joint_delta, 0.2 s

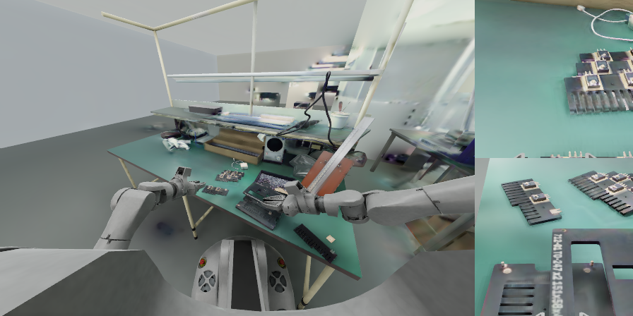R joints 25 -75 -162 -119 63 16 0, 224 -109 66, 52 67 -53, 79 -61 0, 17. L joints 92 19 -7 -128 -13 62 -16, 345 234 81, 81 -23 -54, -28 -96 0, 33. Base. Camera -239 24 582, 87 0 -50, 0 -100 0

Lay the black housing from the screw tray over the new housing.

R497499495478482499474483 L500500500500500500500502 B500500500
